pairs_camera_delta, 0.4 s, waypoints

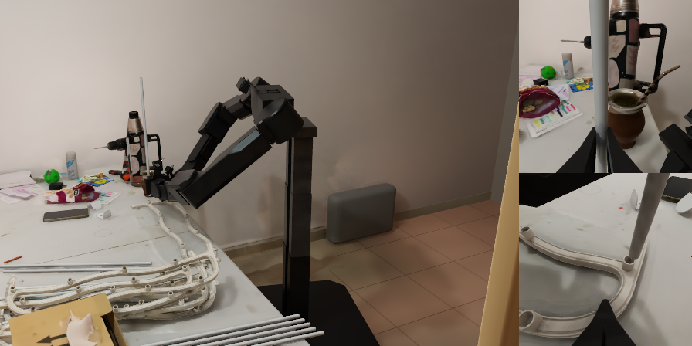R -410 109 2286, -59 65 -48, -76 -24 60, 0. L -456 21 2226, -54 -30 78, 84 -19 51, 9. Base. Camera 910, 0 -94 -34

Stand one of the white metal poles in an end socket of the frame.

R: position x=+6 y=+5 z=+1 rotation rx=+0.5 ry=-0.1 rz=-1.0 | L: position x=-1 y=+3 z=-2 rotation rx=+0.0 ry=-0.1 rz=-0.1 grip=-9 | base forward=+0 left=+0 turn_left=+0.0
